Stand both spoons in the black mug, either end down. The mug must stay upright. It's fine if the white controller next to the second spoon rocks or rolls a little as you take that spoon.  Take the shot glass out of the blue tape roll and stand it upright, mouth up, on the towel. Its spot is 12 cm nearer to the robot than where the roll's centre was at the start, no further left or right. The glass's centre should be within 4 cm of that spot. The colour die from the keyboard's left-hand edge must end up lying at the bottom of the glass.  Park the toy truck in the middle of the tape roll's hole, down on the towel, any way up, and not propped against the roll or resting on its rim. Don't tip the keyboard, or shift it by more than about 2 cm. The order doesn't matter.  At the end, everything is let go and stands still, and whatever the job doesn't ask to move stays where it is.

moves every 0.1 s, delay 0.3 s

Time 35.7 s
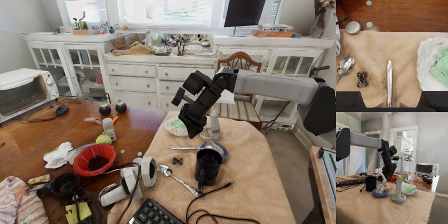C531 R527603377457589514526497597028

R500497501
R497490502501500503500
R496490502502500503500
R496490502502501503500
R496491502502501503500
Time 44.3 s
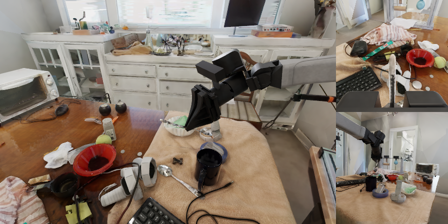C531 R517572346416541465462500592006

R518486476503476520495
R516485482504480520495
R512482489504486517495
R512482490504488515495
R511482491504489514495
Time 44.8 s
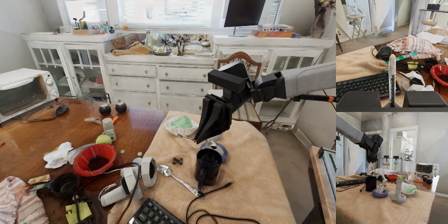C531 R521575336424529442438495579006

R512484491504489514495
R512487492503490513495
R512488492503491512495
R512487492503491512495
R510486493503492511495
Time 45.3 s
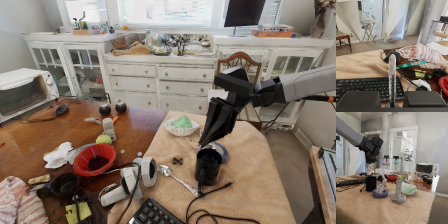C531 R523576333428522434431489571006

R509485495503494510495
R507485497503496509495
R506486498503497507495
R506487498502498507495
R506487498502498506495
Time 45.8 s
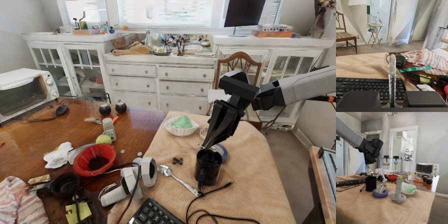C531 R525576331432519429427486567006

R505488499502499505495
R503489499502499504495
R501494500
hold
R500504500
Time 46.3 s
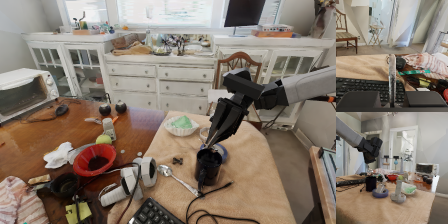C531 R526572331432516428427481565006

R500504500
R500504500
R499504500
R499504501
R499503501
R499503500
R500503500
R500503501
R500503500
R499503500
R500503501
R500503500
R500503500
R499503500
R499503501
R500508502
R501513503
R503527507
R503538510
R501531509
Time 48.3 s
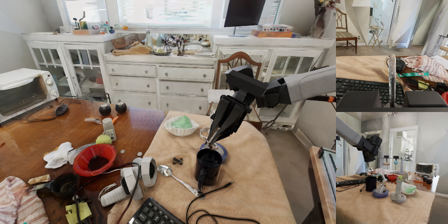C531 R526572331432516428426480565006

R501528508
R500520505501498505495
R499514504502498506495
R499515503501498506495
R499514502501498505495
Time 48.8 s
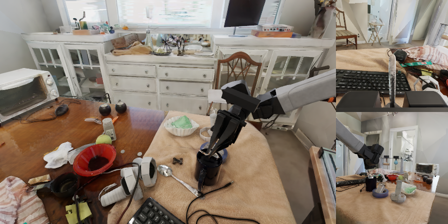C531 R528586334432519429427484567006

R499512501501497505495
R499508501501497504495
R499505500501498505495
R500505499501498504495
R499506499501498504495
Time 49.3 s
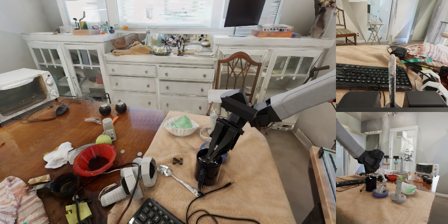C531 R529593335431518429427483566006

R499507499501498503495
R499507499501498503495
R500505499500498503495
R499502499500498503495
R499500499500498503495
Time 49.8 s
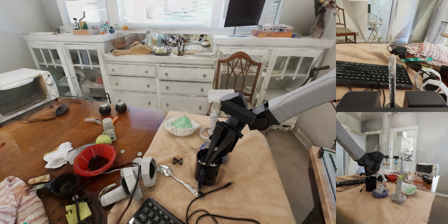C531 R529596335431518430427482566006

R499499499500498503495
R500499499500498503495
R500499499500498503495
R500500499500498502517
R500500499500499501517
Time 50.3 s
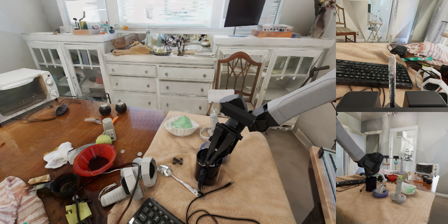C531 R528596335431517429427481566006

R500500499500499500516
hold
hold
hold
hold
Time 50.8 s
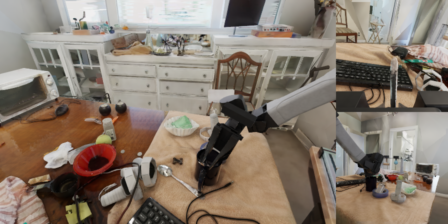C531 R528596335432516428427479565022

hold
R503493503500500501500
R506485506501500503500
R511471513503501505500
R517457518505502507500
R517454519506505503540
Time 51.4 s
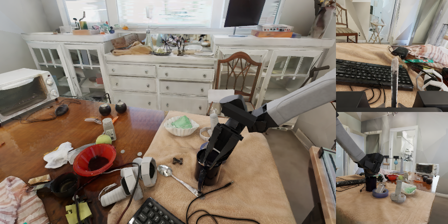C531 R529596335432516428426480565022

R514455517507508499540
R509469515506511491529
R506484516505515485508
R506495517504518480500
R507498517504520477500
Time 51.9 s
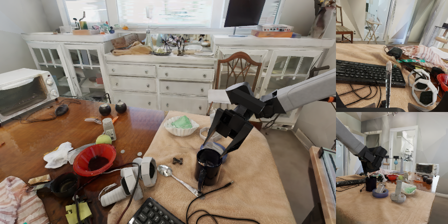C531 R534585343428519434431477569065

R508496519505521477500
R508492520506521478500
R508490518505521478500
R509490518505521478500
R509491518504521477500
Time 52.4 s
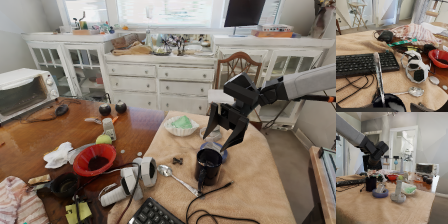C531 R536588350424541450442491581065

R510494518504522476500
R511499518503522475500
R512508518502522474500
R514515517501523472500
R516515517501523472500
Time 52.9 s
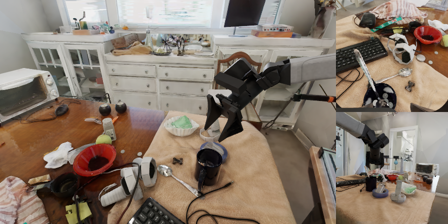C531 R538582357427561470460497592065

R516516517502523473500
R516517518503522474500
R516523518503522475500
R516526516504520477500
R515525513503517480500
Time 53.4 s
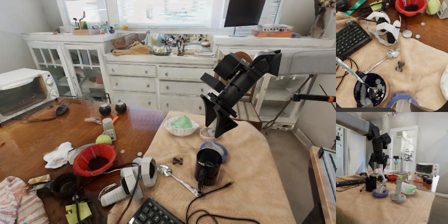C531 R540586364442581487483503598065

R513520510503514484500
R509513509503512488500
R506508507504510491500
R504506506504508493500
R502505505503507494500
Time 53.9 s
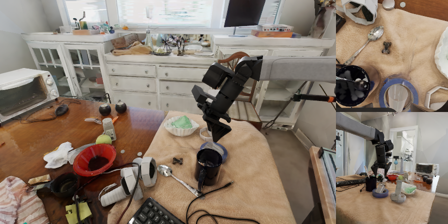C531 R545595369461592497501503600065

R501505505503507495500
R501506505503507495500
R501506504503506495500
R500503502502505497500
R499500501502503498500
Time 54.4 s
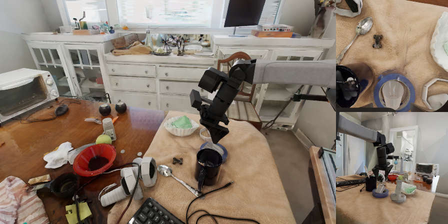C531 R546598371468595502508501600065

R499497500502503499500
R498496500502502500500
R498497500
R498497500
R498497500
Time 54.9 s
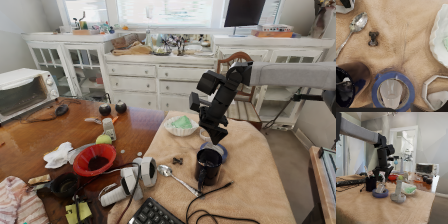C531 R547600371471596503510500599065

R498497500
R498498501
hold
hold
hold
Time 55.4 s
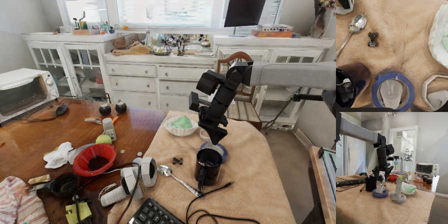C531 R546599371472596504511499599065

hold
R499504500
R498508500499498501500
R497517500498496502500
R497525500497494503500
R498526499497494502500
R497521499497494503500
R495515501498495503500
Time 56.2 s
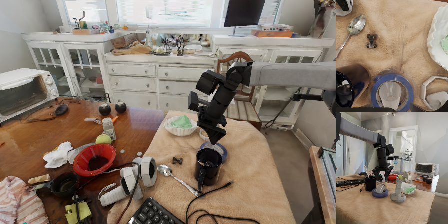C531 R546602371471596504510499599065

R496516501498496503500
R499516501497496501500
R502518500497497499500
R503518500497498499500
R504518500497498498500
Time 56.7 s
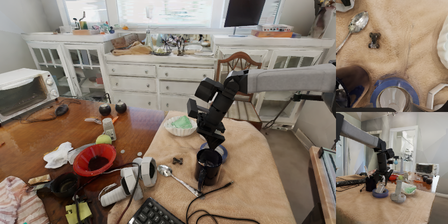C531 R544607370469595501506501600065

R504518500497498498500
R504516500497498498500
R504513500498498499500
R503510500
R503508500
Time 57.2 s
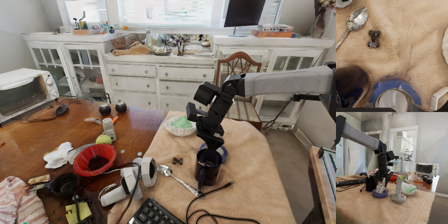C531 R545610370471596500506502600065

R503507500
R503507500
R503506500
R502503501
hold
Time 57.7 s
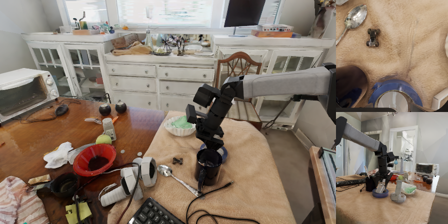C531 R545612370471596499505503600065

hold
R499499499500500500460
R500500499500500500460
R500500499500500500460
R500500500500501499460
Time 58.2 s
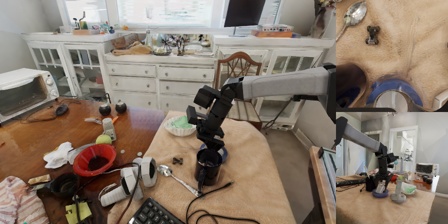C531 R545613371471596498504504600051

R500500500500501499460
R500500500500501499460
hold
hold
hold
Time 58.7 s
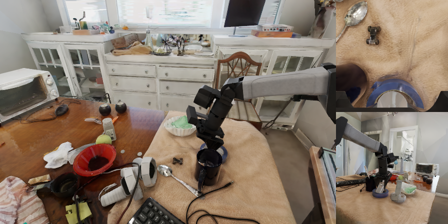C531 R545613370471596497504504600046

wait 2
R498493502501500502490
R495486503503500505490
R490470505505500510490
R485454508508500515490
R487445507509500522490
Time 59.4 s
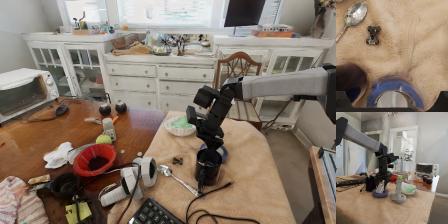C531 R545613370471596497504504600046

R491438504510500527490
R504446497508500531490
R510456494505499534490
R516468491503499536490
R516473490503498537490
R514472488504497539490
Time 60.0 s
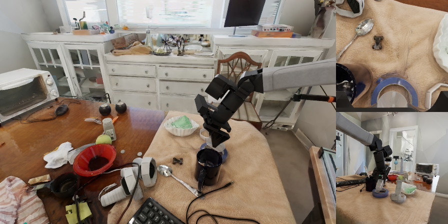C531 R550602369452588504505498600046

R513467486504497541490
R512464486505496542490
R514462486505496543490
R513470487506495541490
R513477486507495539490
